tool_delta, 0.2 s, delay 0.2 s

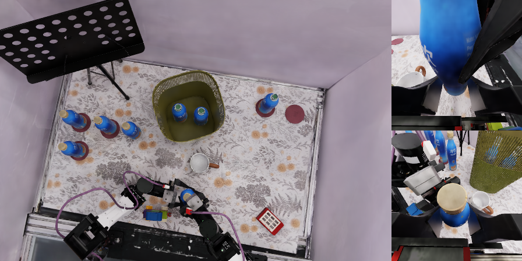R -36 1323 -51, -58 30 76, 79 0 61, 52. L -24 1397 -64, 97 7 -23, -23 0 -97, 52. Camera 1547, 0 99 14, 100 0 0

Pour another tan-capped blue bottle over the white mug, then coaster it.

R531509499494513502461 L495498497502498497460
